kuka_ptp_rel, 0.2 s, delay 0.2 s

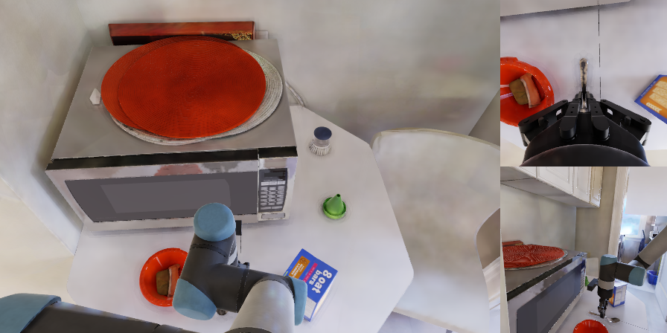R joints -182 -72 130 -148 -90 -11, 447 118 46, 1 0 -100, 16 -99 0, 9. Camera 129 -9 912, 61 11 -78, 18 -98 -1

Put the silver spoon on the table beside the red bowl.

PTP_REL {A1 0.02, A2 0.42, A3 -0.02, A4 -0.40, A5 0.00, A6 0.02}
GRIP(0.0)
